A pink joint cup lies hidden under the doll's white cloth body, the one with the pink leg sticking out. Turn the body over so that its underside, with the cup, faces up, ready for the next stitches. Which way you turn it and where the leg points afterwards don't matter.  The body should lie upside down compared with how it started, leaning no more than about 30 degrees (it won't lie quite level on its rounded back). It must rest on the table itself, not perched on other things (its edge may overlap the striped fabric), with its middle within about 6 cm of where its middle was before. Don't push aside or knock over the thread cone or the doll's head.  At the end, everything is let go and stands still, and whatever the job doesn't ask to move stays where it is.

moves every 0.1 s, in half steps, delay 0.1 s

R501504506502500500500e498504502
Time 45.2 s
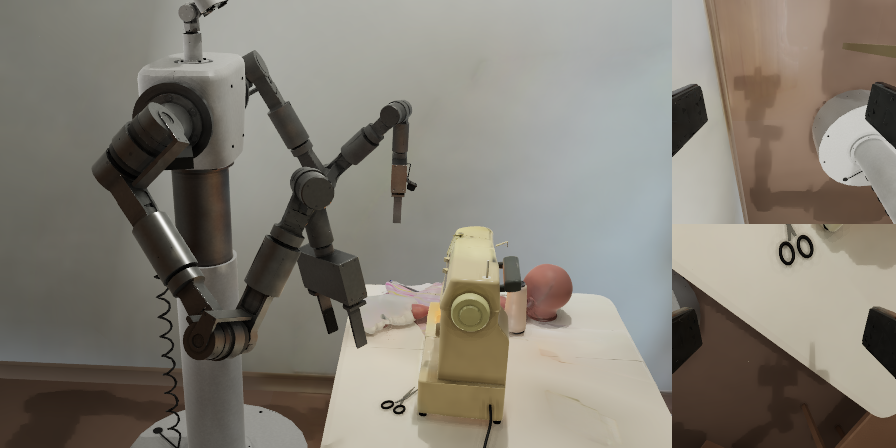C519 R502675586524597497553485417094e449660561 L544687798498600500491500400094e491660810

R497516527508502501500e491512513 L500494502
R496530553518506502500e481524524 L502494500
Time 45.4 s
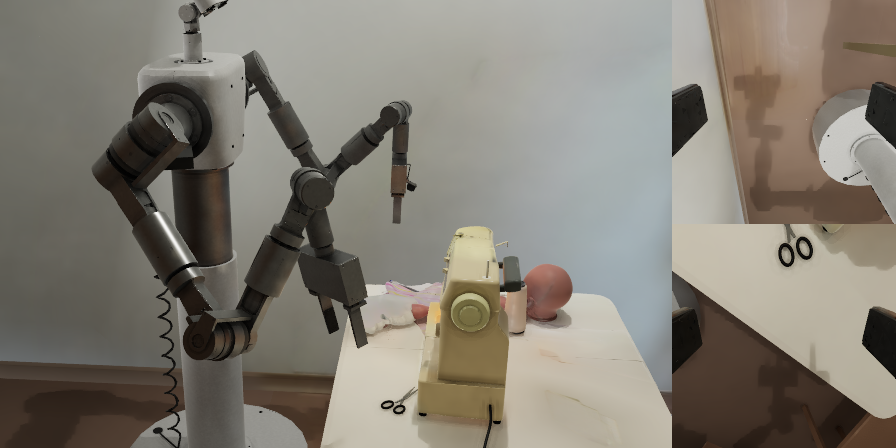C519 R502676588524597499551486415094e448661562 L544687798498600500491500400094e491660810

R493542581529508505500e470536538
R488550606537512508500e460544551
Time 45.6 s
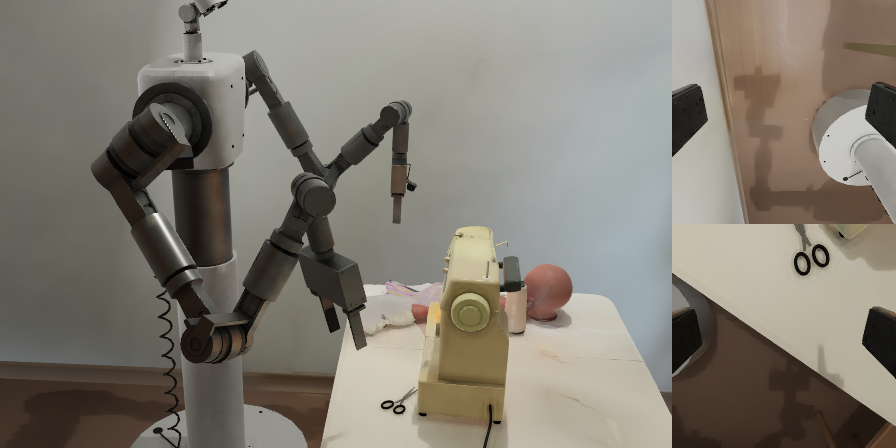C519 R502680596524597508548496412094e446665565 L544687798498600500491500400094e491660810

R480554627546518511500e447550562
R473554646554524514500e432554572
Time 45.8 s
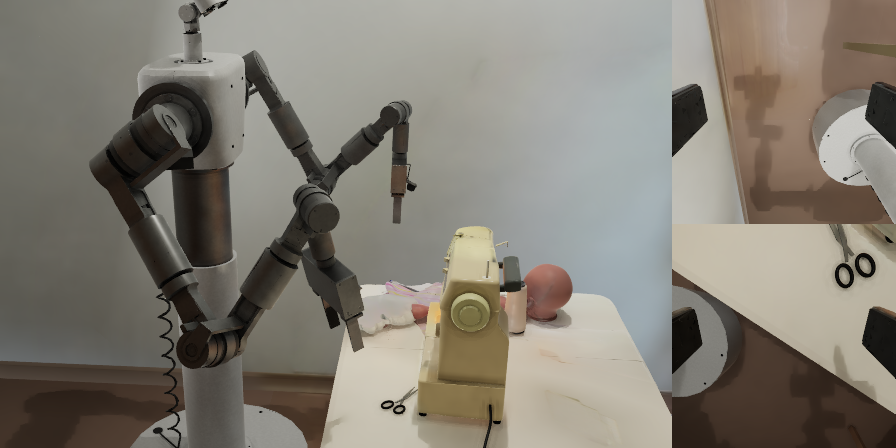C519 R501685608522595522541512410094e440670572 L544687798498600500491500400094e491660810

R466546661561530519500e421554580
R461536668565536527500e410550589
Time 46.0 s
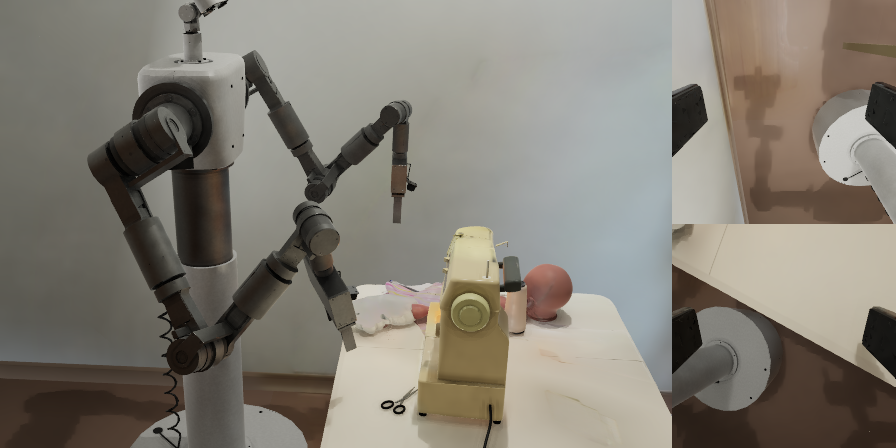C519 R498690625520589541528534411094e432675580 L544687798498600500491500400094e491660810

R459524670570542534500e398544596
R459512666575548542500e387536602
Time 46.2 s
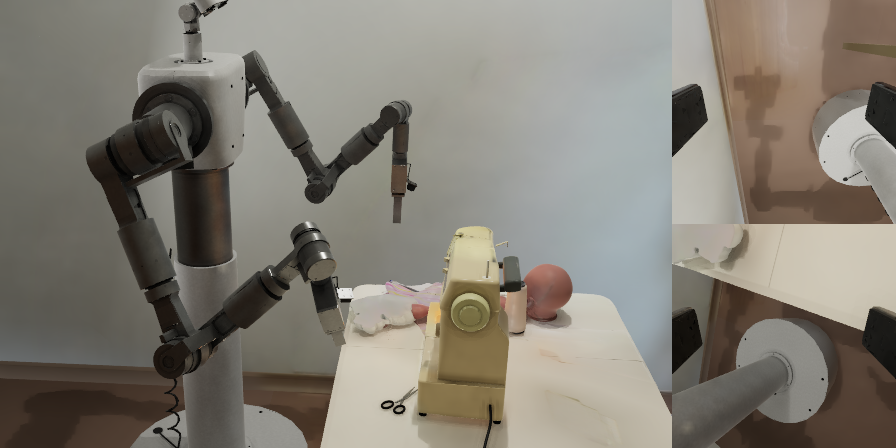C519 R495693642518578559508559420094e422680589 L544687798498600500491500400094e491660810

R461498653576554550500e379524606
R467488635577558556500e376510609
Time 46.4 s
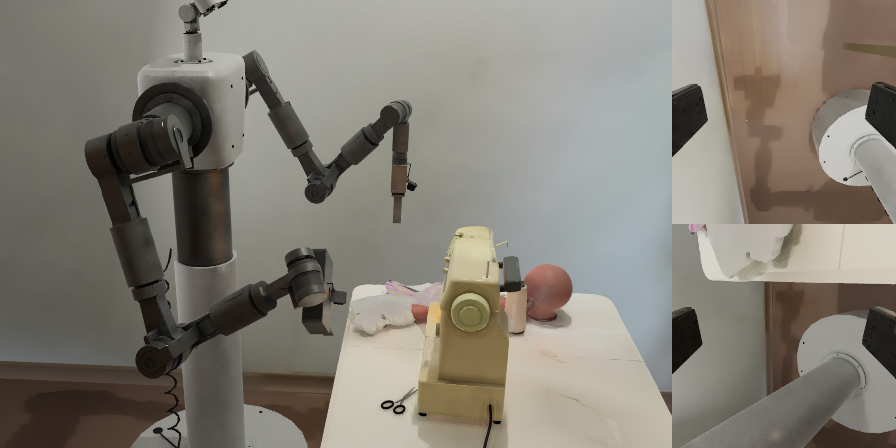C519 R492693655519567572488574434094e413682597 L544687798498600500491500400094e491660810

R477484611576560562500e374496609
R484488584574562568500e377482607
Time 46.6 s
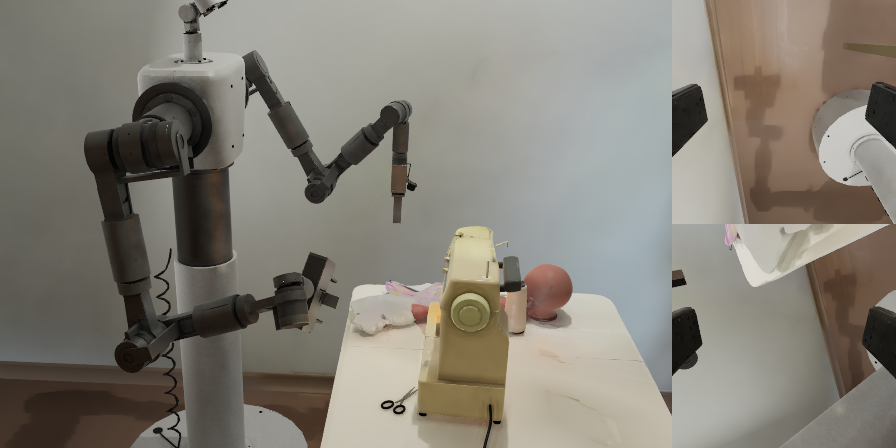C519 R490692670526545586452583472094e397683611 L544687798498600500491500400094e491660810

R491494559572562570500e379470602
R494506535569562571500e386458598
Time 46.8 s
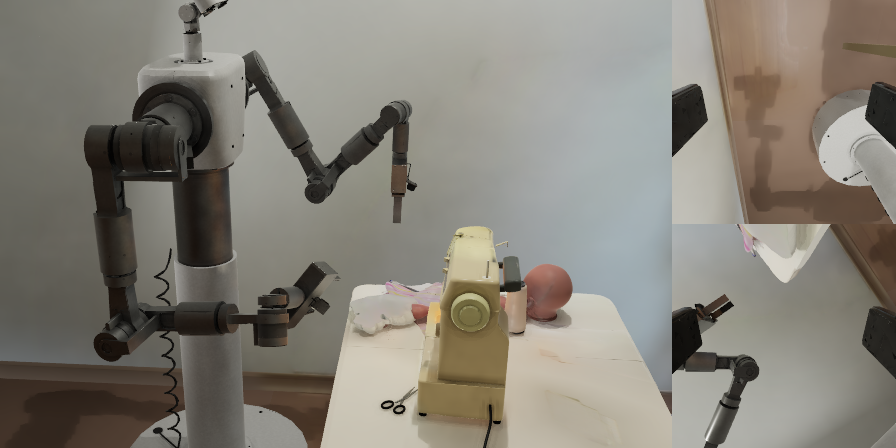C519 R489691676537529588429570507094e385680622 L544687798498600500491500400094e491660810

R495520513564560569500e396450594
R490532497560558566500e409444587
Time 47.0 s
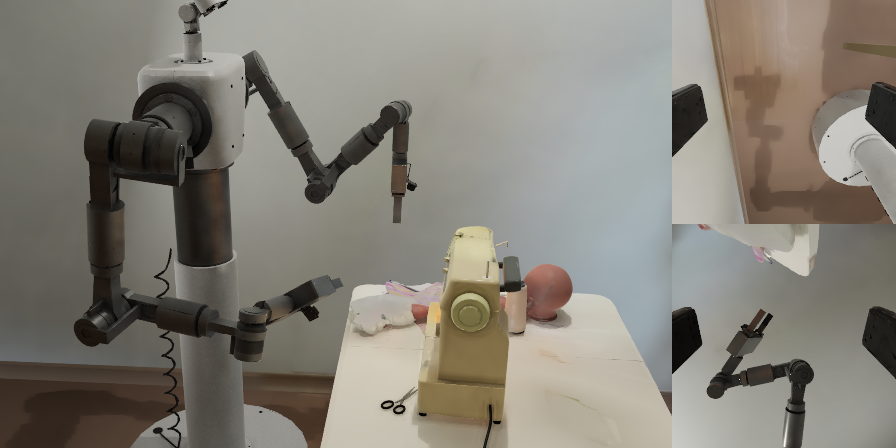C519 R490693678551520584419544539094e374675632 L544687798498600500491500400094e491660810

R484542488555554562500e420442578
R478548480549548555500e435444566
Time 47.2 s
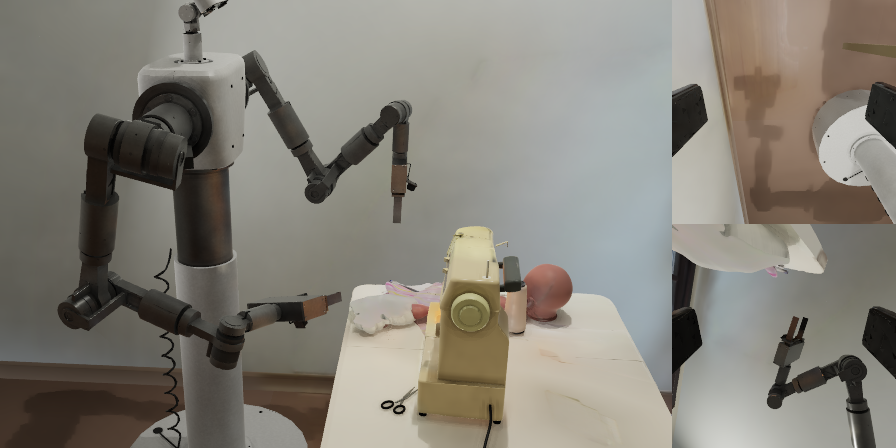C519 R488698676563517575423514562094e366670640 L544687798498600500491500400094e491660810

R475546479539542546500e448448554
R476540483532534537500e461456545
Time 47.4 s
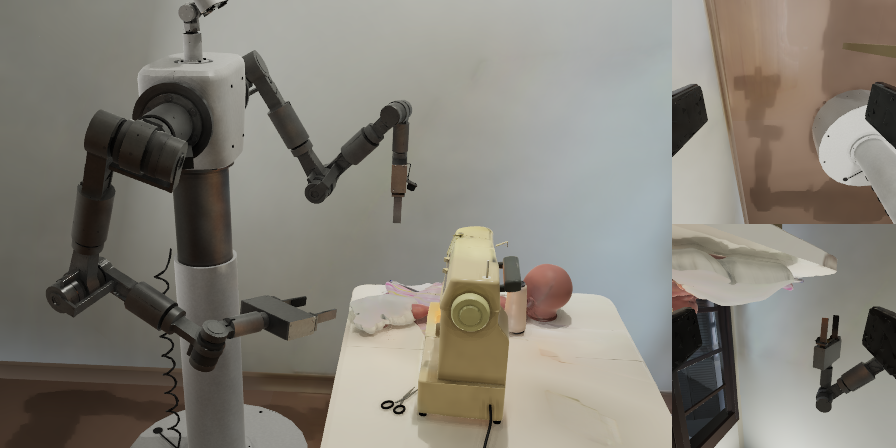C519 R486704673572519567433491574094e360664645 L544687798498600500491500400094e491660810

R480530486523524528500e473468531
R487516491514514515500e486482518
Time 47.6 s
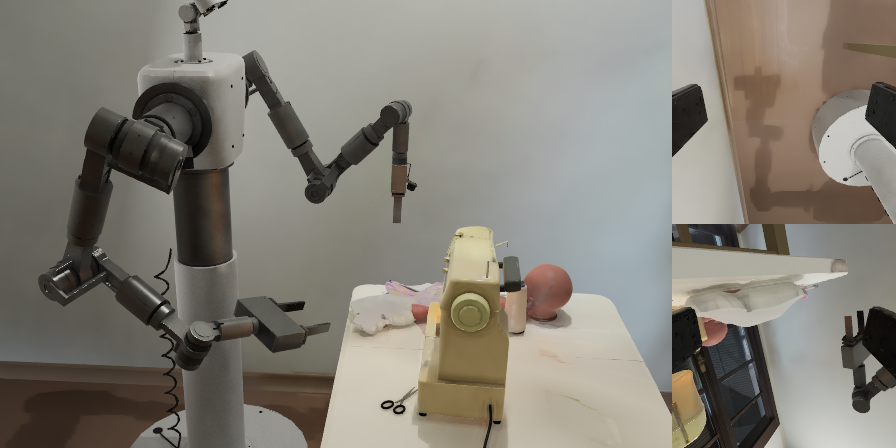C519 R484708671576521562443476578094e357661649 L544687798498600500491500400094e491660810

R494502499504504504500e495492507
R498496502
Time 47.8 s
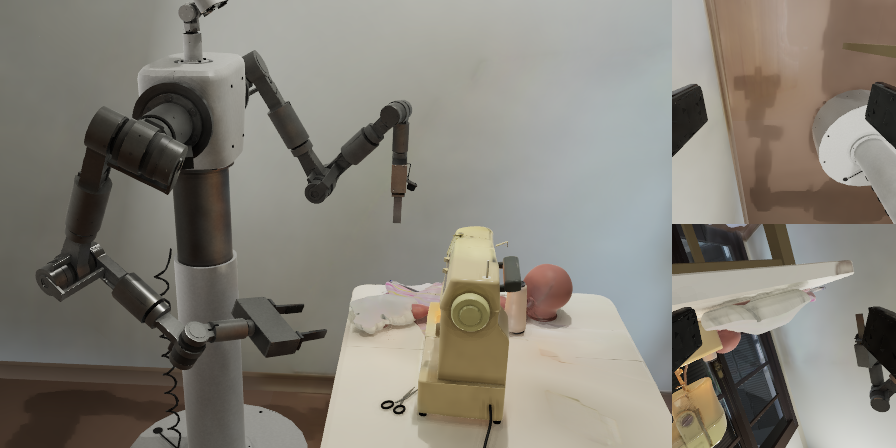C519 R483709671577522560445473579094e356660650 L544687798498600500491500400094e491660810

R500494502
R500494502
